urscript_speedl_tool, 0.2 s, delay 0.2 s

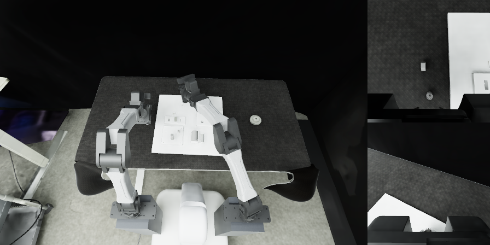R -2 923 737, -34 55 76, 92 2 40, 13. L -212 919 558, 2 86 51, 100 0 -3, 34. Camera 969, 0 85 52, 100 1 0

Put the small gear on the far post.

speedl(in_tool([-0.004, 0.000, 0.001, 0.00, 0.00, 0.00]), a=5) # right
rq_move(255) # right
speedl(in_tool([0.000, 0.000, 0.000, 0.00, 0.00, 0.00]), a=5) # left
rq_move(139) # left
